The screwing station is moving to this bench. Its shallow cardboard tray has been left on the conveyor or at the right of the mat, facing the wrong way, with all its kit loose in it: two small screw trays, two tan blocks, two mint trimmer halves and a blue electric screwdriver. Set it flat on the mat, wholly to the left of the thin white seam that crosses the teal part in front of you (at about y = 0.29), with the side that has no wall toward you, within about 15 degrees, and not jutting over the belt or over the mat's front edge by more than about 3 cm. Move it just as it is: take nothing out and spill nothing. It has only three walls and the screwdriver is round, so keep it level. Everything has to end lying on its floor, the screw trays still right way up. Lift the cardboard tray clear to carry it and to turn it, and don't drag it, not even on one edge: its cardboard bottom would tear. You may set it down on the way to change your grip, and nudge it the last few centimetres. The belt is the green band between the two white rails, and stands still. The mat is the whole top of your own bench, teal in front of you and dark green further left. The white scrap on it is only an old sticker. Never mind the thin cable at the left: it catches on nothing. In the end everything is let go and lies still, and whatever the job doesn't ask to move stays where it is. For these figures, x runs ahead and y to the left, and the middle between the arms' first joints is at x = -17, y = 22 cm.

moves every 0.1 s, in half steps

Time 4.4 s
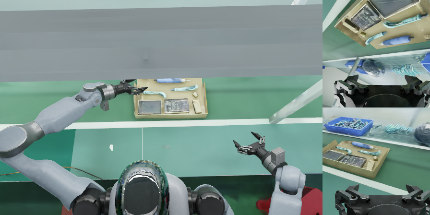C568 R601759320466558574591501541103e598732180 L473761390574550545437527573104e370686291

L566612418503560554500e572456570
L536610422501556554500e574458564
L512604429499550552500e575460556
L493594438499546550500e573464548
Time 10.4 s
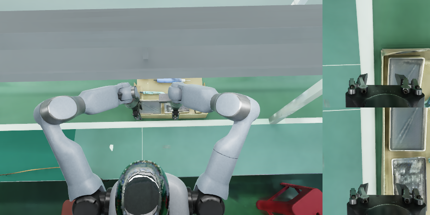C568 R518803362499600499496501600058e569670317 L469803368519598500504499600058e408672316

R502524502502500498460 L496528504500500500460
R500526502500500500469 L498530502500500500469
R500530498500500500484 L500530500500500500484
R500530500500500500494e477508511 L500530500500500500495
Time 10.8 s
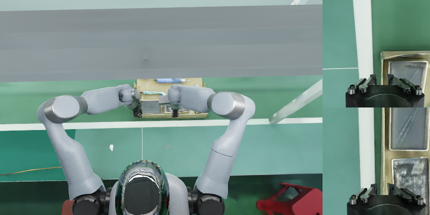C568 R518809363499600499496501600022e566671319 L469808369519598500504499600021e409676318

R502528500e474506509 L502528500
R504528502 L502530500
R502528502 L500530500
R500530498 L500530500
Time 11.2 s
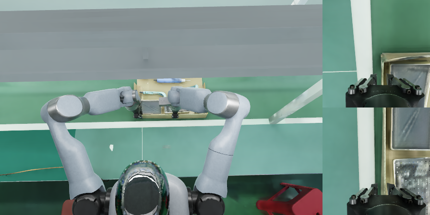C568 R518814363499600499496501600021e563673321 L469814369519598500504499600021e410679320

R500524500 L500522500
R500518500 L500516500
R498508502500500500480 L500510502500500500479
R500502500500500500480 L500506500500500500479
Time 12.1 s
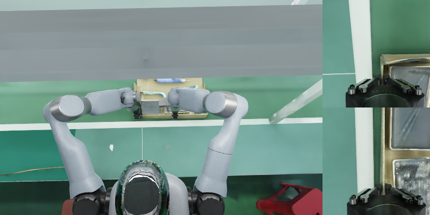C568 R518817363499600500496500600008e563675321 L469817369519598500504500600005e410681320

R500476496 L500476500
R500458500 L500456502502500502496e485476485
R500446506504500500492 L500444506506498502496e483468481
R501444510506502502492 L502442508506500500496
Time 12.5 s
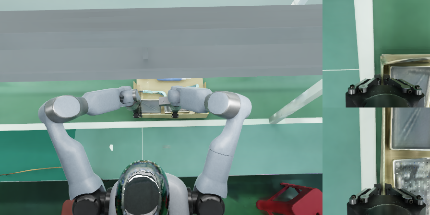C568 R518809362499600499496500600008e564670319 L469809368518598500504499600005e408677318

R500448506e499456476 L502446506
R502464506e491466482 L502464506
R503478510 L502480508
R502492506 L502492504
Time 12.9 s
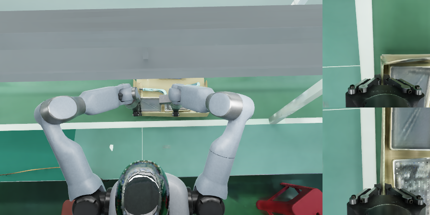C568 R518804362498600500497500600008e563665316 L469804368518598501505498600005e408673316

R500494506 L500494504
R500494506 L500494504
R500494508 L500494506
R500496508 L500496506
R500496506 L500498504
R500496506 L500498504
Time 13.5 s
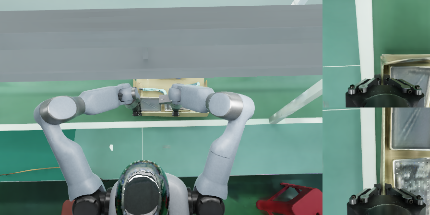C568 R518804362498600500497500600008e563665316 L469803368518598501505498600005e407673316

R500498506
hold
hold
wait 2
R502500498502496500492 L501500490502496502496
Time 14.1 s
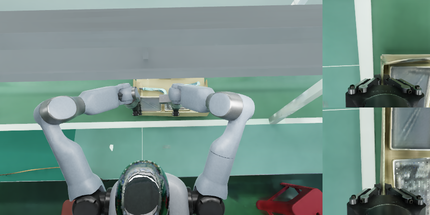C568 R518803363498600501496499600008e563665316 L469803368518598502504497600005e407673315

R502500496502492500493 L501500482502492502496
R501498490500488500492 L502500470498490500496
R503498488498486500492 L504500466498488500496
R503498490498486500492 L504500466498488500496e510476491
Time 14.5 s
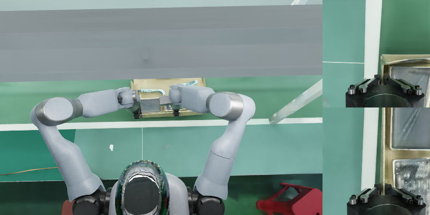C568 R518803362498600502488498599009e563664315 L469802364518598504495497600005e405672314

R501498490498486500492 L504498466498488500496e518468491
R501498490498486500492 L504498466500488502496
R501496490498486500492 L506498466500488500496
R501496488498486500492e518504497 L506498464498488500496
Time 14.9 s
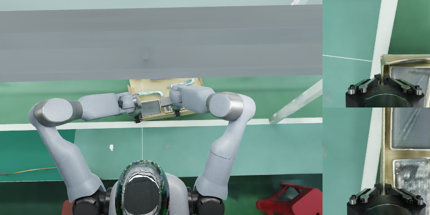C568 R519803361498600502478498598009e563663315 L470802358517598506486497599005e407668312

R501496488498486500492e524506497 L504498466498488500496e524470491
R499500490498486500492 L504500468500488502496e534464492
R497502490498486500492 L504502466500486502496
R499500490498486500492 L506502466498486502496
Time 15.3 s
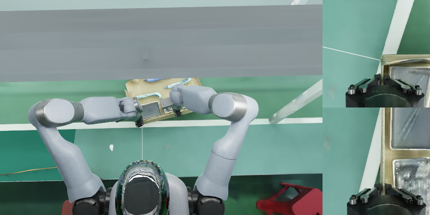C568 R519802360498600502468498595009e566664314 L471801352517598508475497597005e409664311

R499500488498484500492e518506499 L506502464498486500496e520482495
R500498492498488500492e522510499 L505502474500490500496e524478495
R495502490498488502492 L503502474500490502496
R498502492498484502492 L506502470498486502496
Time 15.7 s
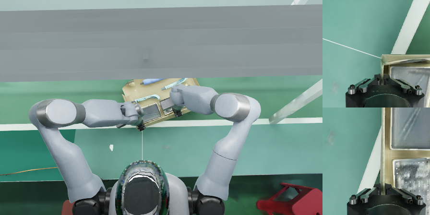C568 R520802360498600502459498591009e568665314 L472801347516598509466497594005e412661310

R498500492498484500492 L508502466498484502496
R500500492498484500492 L510502467498486500496
R500500494498490500492e514508499 L507504480500492500496
R500500496498488500492e516510501 L509504479500490500496e516494501
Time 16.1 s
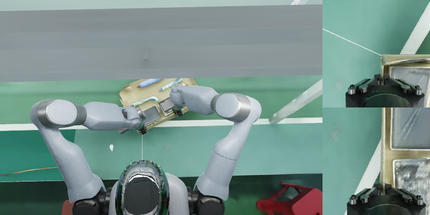C568 R520802359498600501450498587009e568665314 L474801342515598511456497590005e413660310

R496502496498484500492 L511504473498486502496
R494500496498482500492 L510502469498484502496
R496500498498484500492 L509502473500486502496
R496500498498482500492 L511502473500484500496e498510506
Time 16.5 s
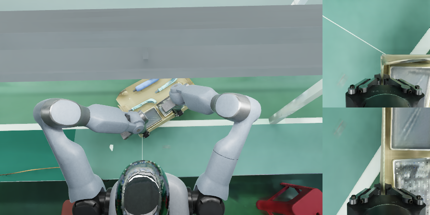C568 R519802360498600501440498580009e569666315 L476801336513598512446497584005e416659310

R496500500498480500492e508510504 L515502473500482500496e497516510
R496502500498480500492e510512503 L516504471498480500496
R496502498498488500492 L511504479498488502496
R494502500498486500492 L513504481500486502496e497520512
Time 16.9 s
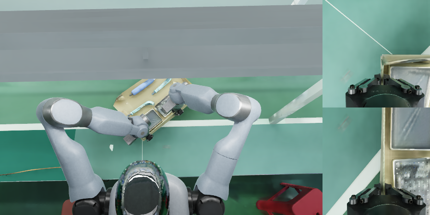C568 R519802360498600501431498572008e569667315 L479801332512598514436497577005e417661312

R490500505498478500492 L517502477500480500496e493526516
R490502503498478500493 L517504475498480500496
R488502505498476500492e504514508 L519504477498478500496
R484500509498472500492e505518510 L521504479500474500496e509526520
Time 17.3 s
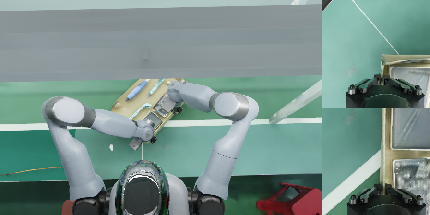C568 R517802362498600501419498559009e568668317 L482801327509598515424497565005e418665315

R486500505498480500492 L515504483500480502496e495534520
R484502507498478500492 L517504485498478500496
R481500511498470500492 L521504485498472500496
R484500509498480500492 L514504491500482502496
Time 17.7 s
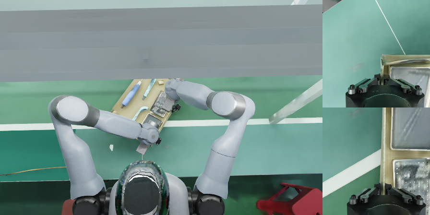C568 R515802364498600500410498544009e566671318 L486801324507598517414498551005e420670318

R484500509498482500492e505520510 L512504495500484502496e497536518
R479500511498476500492e503524512 L514504493498476500496e493548522
R480502507498480500493 L514504491498478500496
R480500509498482500492 L512504495500480500496
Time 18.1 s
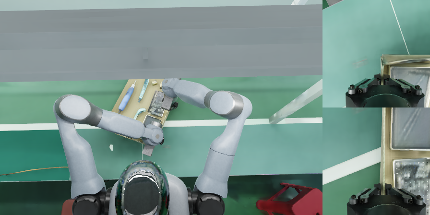C568 R511802367498600499405499530008e565674320 L489801323505598517407498537005e421675321

R477500511498478500492 L512504499500480502496e505536516
R475500511500478500492e497524512 L510504501498478502496e499544518
R477504511500478500493e503530512 L512508501498478500496
R474506507498480502493 L508510502498480500496
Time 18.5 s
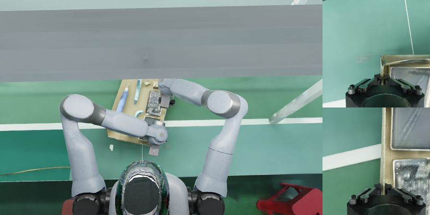C568 R507802370499600500401499515009e564678322 L492801323502598518403498523005e422681324

R472506510498480500492 L506512504498480502496
R478504505498486500492 L504510502498486502496e497540512
R478508505498486500492e503532512 L502512502500488502496e493548514
R478512503498486500493e507540512 L504516502498486500496
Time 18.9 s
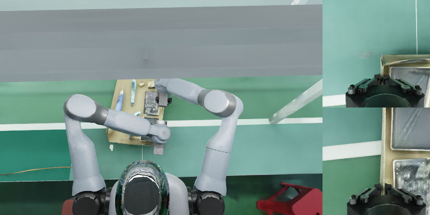C568 R504804372499600499400499504008e562682324 L494802324500598518401497512005e422687326

R478512501498488502493 L502516500498486500496
R484512501498490502493 L502518500498490500496
R486514501498492500493 L498520500498492502496e498538508
R486516499498492500492e504534508 L498522498498494502496e496542508
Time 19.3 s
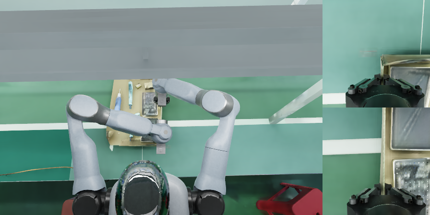C568 R501807373499600499400499497008e561686326 L495805325499598518400498505005e423692327

R488514499498492500493e510538507 L500520496498494500496
R488514497498494502493 L498518496498494502496
R490510499 L498516498
R494510496 L498516496
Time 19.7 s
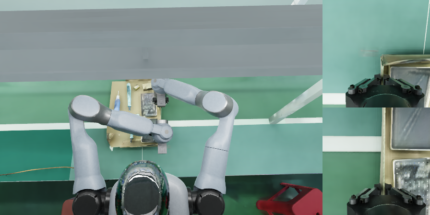C568 R500809374499600499400499494008e562691327 L495808325498598518400497502005e423696328

R494510494 L496516494498498500496e492526502
R496510494498498500493e508526504 L498516494e490528503
R494510494e510530503 L498514492
R496508494 L498514494
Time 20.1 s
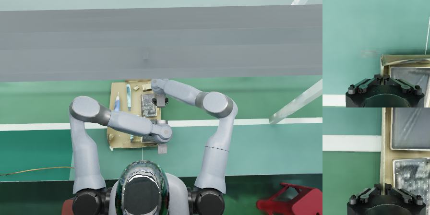C568 R499811374499600499400499493008e562695328 L495810325498598517400498501005e422699328

R496508496 L496512494
R498508494 L498514494
R496508494498498498493 L498514494500500500496e494522500
R498510494e504524502 L498516494e492524500
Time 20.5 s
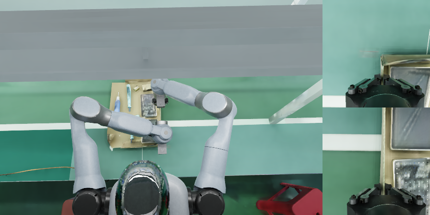C568 R499813374500600499400500493008e562697328 L495812325498598518400498501005e422701329

R496510492e508526502 L498514492
R498510492 L498514492
R498508496 L496514494498500498496
R498506494 L498512494
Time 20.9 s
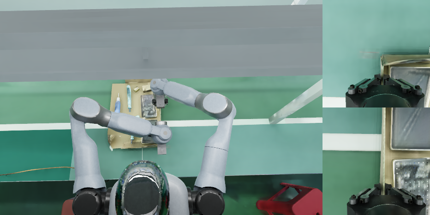C568 R499815374500600499400500493009e563700328 L495813325499598518400499500005e421704329

R498502494 L496508492
R498502494 L496506492
R496502494 L498506492
R498500494 L498506494
R498500494 L498506494
R498500494 L498504494
R498500494 L498504494
R498500494 L498504494
R498500496500500500514 L498504494500500502516
R498500496500500500513 L498504494500500502516
